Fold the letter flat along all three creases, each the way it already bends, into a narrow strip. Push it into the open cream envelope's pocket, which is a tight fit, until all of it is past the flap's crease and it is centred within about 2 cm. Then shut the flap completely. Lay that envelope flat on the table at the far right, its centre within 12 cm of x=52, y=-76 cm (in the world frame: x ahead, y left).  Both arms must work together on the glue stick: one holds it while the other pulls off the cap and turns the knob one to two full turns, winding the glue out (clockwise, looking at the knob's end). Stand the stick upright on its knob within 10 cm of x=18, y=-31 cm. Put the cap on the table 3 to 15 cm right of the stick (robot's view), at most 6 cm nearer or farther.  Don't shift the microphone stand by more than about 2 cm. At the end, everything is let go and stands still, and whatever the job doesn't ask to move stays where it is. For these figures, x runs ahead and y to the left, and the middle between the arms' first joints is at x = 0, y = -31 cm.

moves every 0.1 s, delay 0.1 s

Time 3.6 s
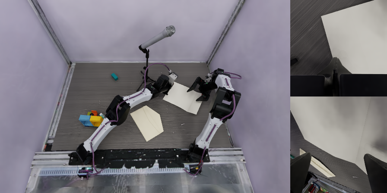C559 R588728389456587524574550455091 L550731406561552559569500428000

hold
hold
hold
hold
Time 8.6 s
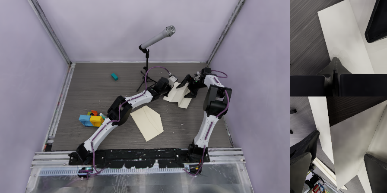C559 R570733400446579530568562461091 L552737406562551560569500428000

R495498502 L492521492494500506500
R498498500 L492521492494500506500
L492521492494500506500
R501498499 L492521492494500506500
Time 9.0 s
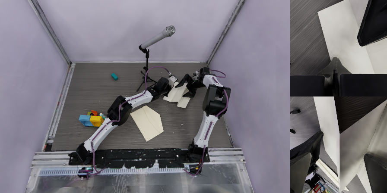C559 R568733401444577530567563461091 L552737406562551560569500428000

R501499499 L493521492494500506500
R501499499 L493521492494500506500
R501498499 L492521492494500506500
R501499499 L492521492494500506500
R501499499 L492521492494500506500
L492521492494500506500
R501499499 L492521492494500506500
L493521492494500506500
L492521492494500506500
L493521492494500506500
L492521492494500506500
L492521492494500506500
L493521492494500506500
L492521492494500506500
R501498500 L492521492494500506500
R501498500 L492521492494500506500
R502498499 L492521492494500506500
R504497500 L492521492494500506500
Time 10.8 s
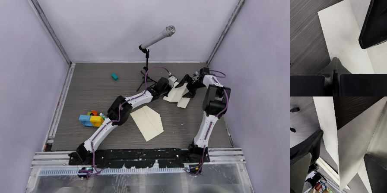C559 R568733400443577529566563460091 L552737406562551560569500428000

R505496500 L492521492494500506500
R505495499 L493521492494500506500
R506494499501499499460 L492521492494500506500
R508493499502499499460 L493521491494501506500
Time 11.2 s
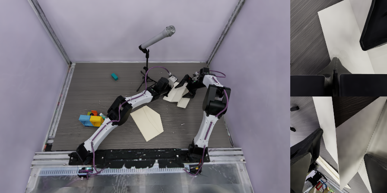C559 R568733399443577528566563459086 L552737406562551560569500428000

R509493500503500498460 L493521492494500506500
R509492503504500498460 L493521492494500506500
R508492504504500498460 L493520492495500505500
R507492504504499498466 L493518492495500505500
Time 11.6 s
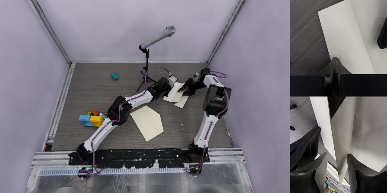C559 R569733398443578526566563458024 L551737406562551560569501428000

R506491504504499498486 L496507495497500503500
R505492503503499497495 L499496498499500500500
R507494501501500494500 L501479497504499495500
R508491501500501493500 L504461497509497490500
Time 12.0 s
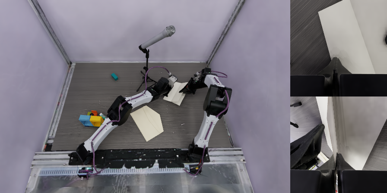C559 R568731398440575527564565460002 L551737406562551560569501428000

R507486502500501492500 L502450488514495485500
R507482501500501492499 L503439480518493480500
R506475501500501493499 L504435471520493477500
R506470500500501494499 L508430467522494474500
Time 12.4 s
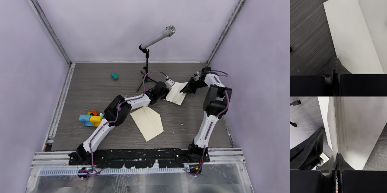C559 R569729398442577525566563459002 L547738401560545566572504431000

R505461501501501495499 L512430470520496474500
R505453502502501495500 L516431473518497475500
R505452503504502495500 L522436480515498478500
R505453503505502495500 L525442486512498481500
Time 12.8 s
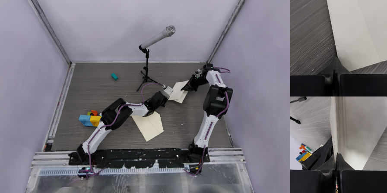C559 R570722398442578523566561457001 L546738390561533572575506434000

R504462502505501495500 L530445490510498483500
R505469502505501495500 L533449493508498484500
R505477502505501495500 L535447495508497484500
R504483501504501495500 L538446497508497485500
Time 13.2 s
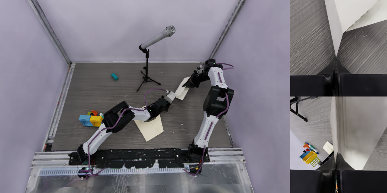C559 R570714399443578525566562458001 L551738383563531571574506433000

R504484501504501495500 L539441497507497485500
R505484502505501495500 L538436497507497484500
R505484503505501495500 L533432500507497483500
R505485503506501495500 L528429505508496482500
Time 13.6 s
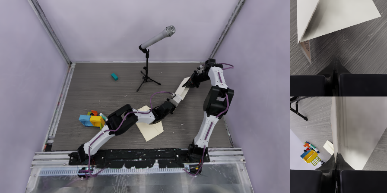C559 R570714399443578524566561457001 L560737378564531570572508431000

R504485503505501495500 L521431510508496482500
R503488503505501496500 L517434513507496482500
R502494503503500498500 L514438513507496482500
R501501502 L514438513507496482500
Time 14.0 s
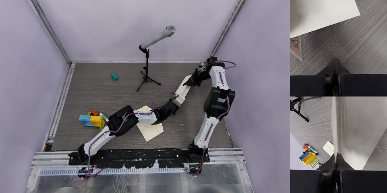C559 R571709399446579528568561459001 L562735376564532570572508431000

R500505502 L515436513508496481500
R500506502 L515436513508496481500
R500506502 L514439512508497482500
R500506502 L511447509507498484500
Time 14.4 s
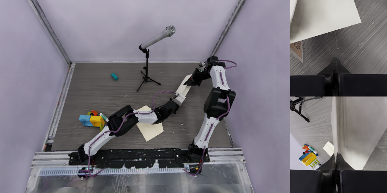C559 R571708399447580529569561460001 L563732378563529572574506433000

R500506501 L508458506505499487500
R500506501 L505466504504499490500
R499505501 L504471503504500492500
R499505500 L503475502503500494500
